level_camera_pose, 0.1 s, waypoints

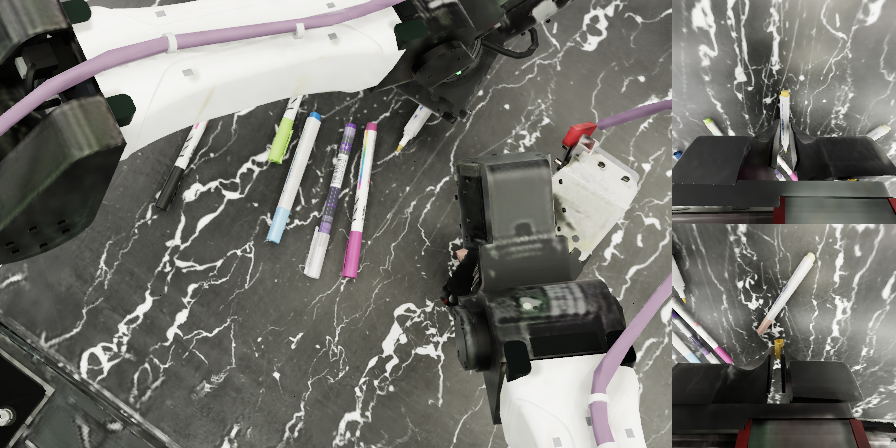R 116 725 90, 18 92 34, 83 4 -56, 11. L 80 737 270, 22 92 31, 83 -1 -55, 12. Camera 760, -2 98 19, 100 2 0
R529681273518592534583504444011 L520684317522592531583499445012

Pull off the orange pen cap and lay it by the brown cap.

R530685270521593530583499445000 L520685318522592533583500444000
